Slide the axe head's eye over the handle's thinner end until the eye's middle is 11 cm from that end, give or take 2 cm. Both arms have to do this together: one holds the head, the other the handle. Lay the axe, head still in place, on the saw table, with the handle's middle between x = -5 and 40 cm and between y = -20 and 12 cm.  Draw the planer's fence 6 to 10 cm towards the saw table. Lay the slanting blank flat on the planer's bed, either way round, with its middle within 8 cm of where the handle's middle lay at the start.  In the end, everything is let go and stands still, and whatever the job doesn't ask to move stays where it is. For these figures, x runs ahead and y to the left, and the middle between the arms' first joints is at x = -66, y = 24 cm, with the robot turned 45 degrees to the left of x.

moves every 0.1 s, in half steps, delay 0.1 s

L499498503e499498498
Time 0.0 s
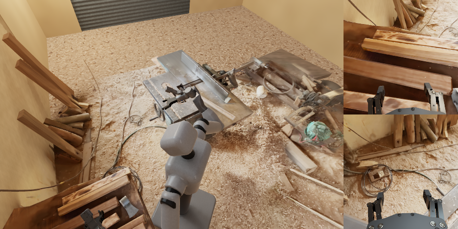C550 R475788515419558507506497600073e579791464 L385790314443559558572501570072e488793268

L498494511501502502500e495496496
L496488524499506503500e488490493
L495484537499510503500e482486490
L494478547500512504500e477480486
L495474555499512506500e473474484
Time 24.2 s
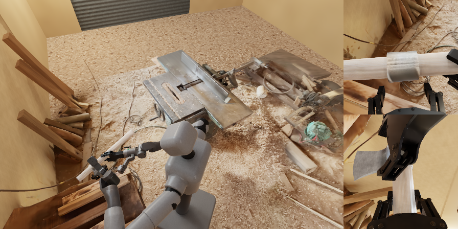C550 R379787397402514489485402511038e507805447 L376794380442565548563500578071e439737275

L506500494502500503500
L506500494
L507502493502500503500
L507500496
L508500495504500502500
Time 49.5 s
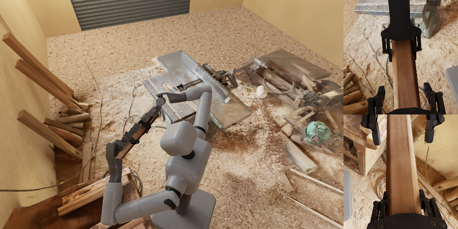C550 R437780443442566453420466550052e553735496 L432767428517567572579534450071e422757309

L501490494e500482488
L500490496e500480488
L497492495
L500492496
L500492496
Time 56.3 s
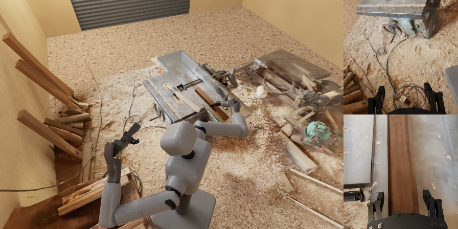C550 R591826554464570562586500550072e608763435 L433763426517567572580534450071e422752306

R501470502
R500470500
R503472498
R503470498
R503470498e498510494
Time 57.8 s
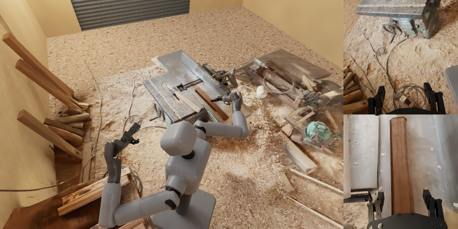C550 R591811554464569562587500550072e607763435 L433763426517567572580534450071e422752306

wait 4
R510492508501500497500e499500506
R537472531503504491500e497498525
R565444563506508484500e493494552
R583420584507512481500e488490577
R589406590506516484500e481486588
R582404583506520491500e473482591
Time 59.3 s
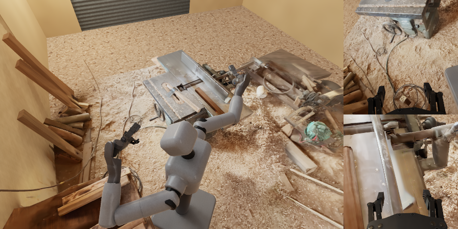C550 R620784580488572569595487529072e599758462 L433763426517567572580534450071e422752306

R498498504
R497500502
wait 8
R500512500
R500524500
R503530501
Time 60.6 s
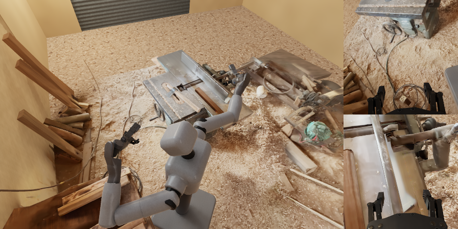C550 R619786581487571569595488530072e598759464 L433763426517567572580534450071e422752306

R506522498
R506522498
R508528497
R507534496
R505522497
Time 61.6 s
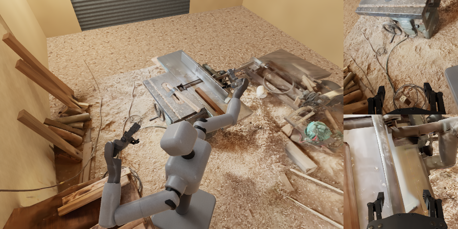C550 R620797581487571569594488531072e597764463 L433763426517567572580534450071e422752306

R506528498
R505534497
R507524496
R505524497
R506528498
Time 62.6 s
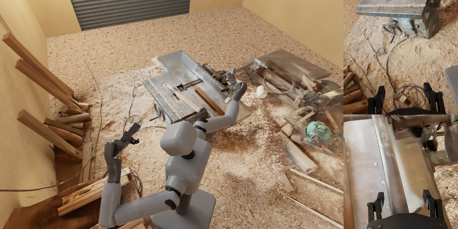C550 R620807581487571569594488531072e596768463 L433763426517567572580534450071e422752306

R505512497500500500460
R505508497500500500460
R507506496498502501460
R505504497498502501460
R500504496498500501469
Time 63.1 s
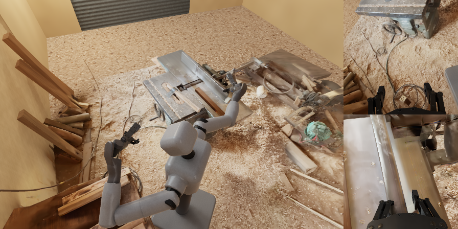C550 R621808581488571569594487530030e595769463 L433763426517567572580534450071e422752306

R500504496498500501470
R500504496498500501470
R500504496498500501470
R495504492
R491504489
R487504487
R488504489
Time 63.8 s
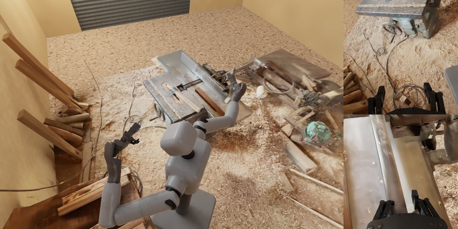C550 R619808581488571569594486530031e596770462 L433763426517567572580534450071e422752306

R481504486
R476504482
R473504480
R473504480
R473504480
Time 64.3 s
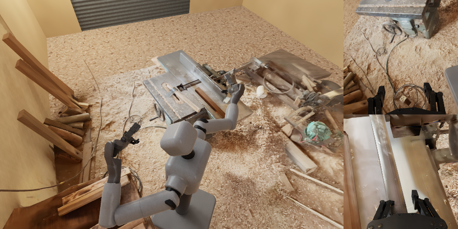C550 R615808578489571569594486530030e596774458 L433763426517567572580534450071e422752306

R471504478
R477504484
R477504484
R476504482
R469506477
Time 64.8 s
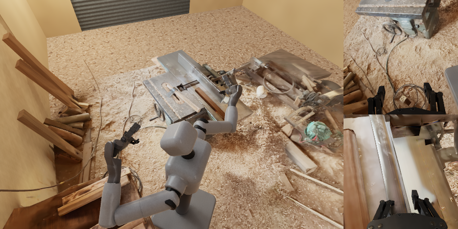C550 R610808575489571569594486530030e597777453 L433763426517567572580534450071e422752306

R476506482
R476504482e505504482
R474506481e506506480
R469506477
R474506481
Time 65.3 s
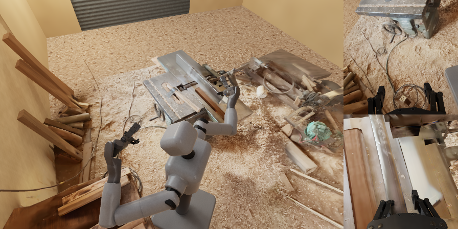C550 R604808571489571569594486530030e597779450 L433763426517567572580534450071e422752306

R485506488498498504540
R493506493498500504540
R497504495499500503537
R503502498500500500518
R503502498500500500505
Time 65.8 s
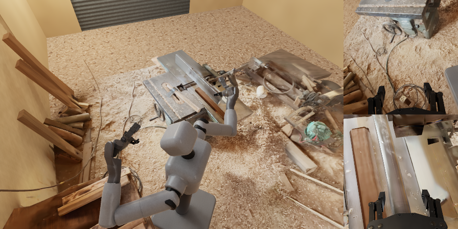C550 R602808570487571569594487531071e597780448 L433763426517567572580534450071e422752306

R503502498
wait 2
R506490501
R508478505
R507470507
R503468505
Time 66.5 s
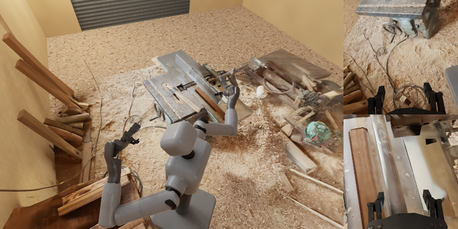C550 R603805570487572569594488531072e598779449 L433763426517567572580534450071e422752306

R502468503
R502470503
R499470503
R499468503
R497468502
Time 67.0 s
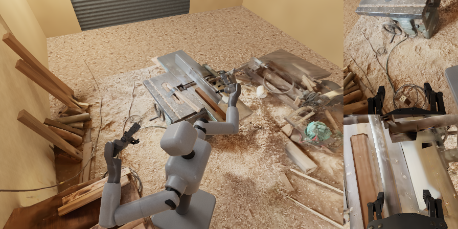C550 R604799570487572569594488531072e599775450 L433763426517567572580534450071e422752306

R497478502
R497490502
R497496502
R497498502
R497498502
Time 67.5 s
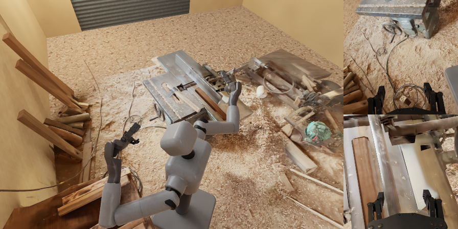C550 R604796570487572569594487531072e600774450 L433763426517567572580534450071e422752306

hold
hold
hold
hold
hold
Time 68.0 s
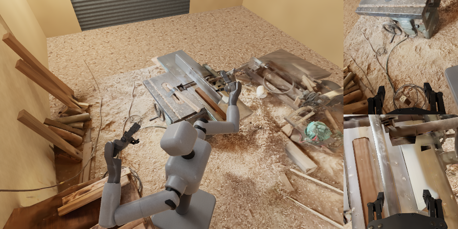C550 R604796571487572569594487531072e600774451 L433763426517567572580534450071e422752306

hold
hold
hold
hold
hold
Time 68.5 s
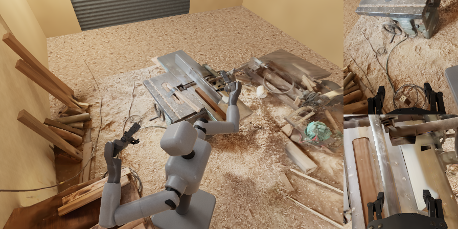C550 R604796571487572569594487531072e600774451 L433763426517567572580534450071e422752306

done
